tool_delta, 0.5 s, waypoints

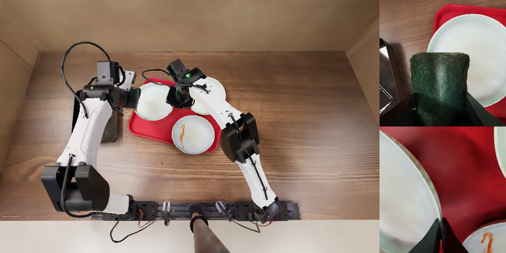R -69 792 392, -34 94 6, 91 35 -23, 3. L -225 695 376, 7 89 46, 99 0 -15, 44. Camera 866, 0 94 35, 100 0 0

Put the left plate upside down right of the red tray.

R537557380456531457497 L500500500500500500494
